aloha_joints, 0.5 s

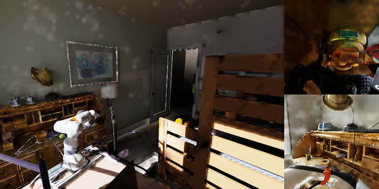R joints -70 89 42 -43 0 167 -58, 583 -726 47, 70 -37 -62, 46 89 -1, 83. Camera -1104 565 919, 52 -83 -23, -85 -53 0
[-1.223, 1.551, 0.729, -0.747, 0.004, 2.912, -1.004, 1.00]

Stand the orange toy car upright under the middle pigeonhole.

[-1.223, 1.551, 0.727, -0.747, 0.004, 2.911, -0.998, 0.51]
